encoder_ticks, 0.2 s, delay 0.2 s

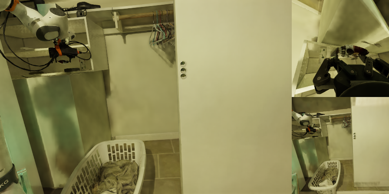R joints 8 -13 35 -117 53 141 -60, 512 -412 898, 75 -16 -64, 26 96 6, 78. Camera -591 -78 833, 70 -68 -22, -71 -70 -9
2142,1905,2445,712,2651,3654,1367,78

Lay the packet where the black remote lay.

2135,1935,2496,733,2600,3714,1450,38
